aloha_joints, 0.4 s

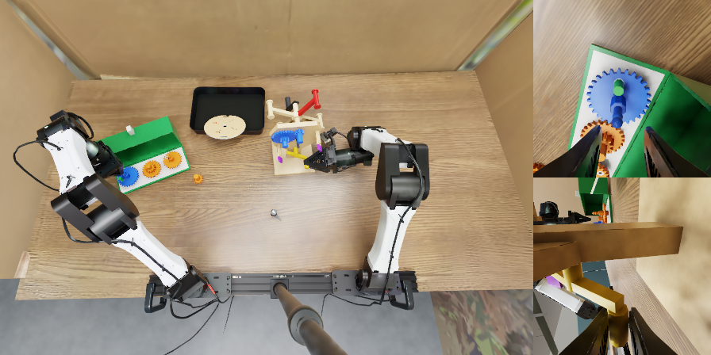R joints -2 134 84 -64 -76 -24, 368 -95 64, -7 97 -23, 1 -23 -97, 15. L joints 37 128 113 -75 0 -95, 348 513 92, 1 0 -100, 76 65 0, 33. Camera 33 34 893, 33 1 -94, -1 -100 -1
[0.646, 2.235, 1.971, -1.312, 0.001, -1.659, 0.37, -0.026, 2.340, 1.466, -1.109, -1.330, -0.413, 0.16]

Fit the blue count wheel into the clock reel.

[0.645, 2.219, 1.848, -1.208, 0.000, -1.642, 0.38, -0.026, 2.340, 1.466, -1.109, -1.330, -0.413, 0.00]
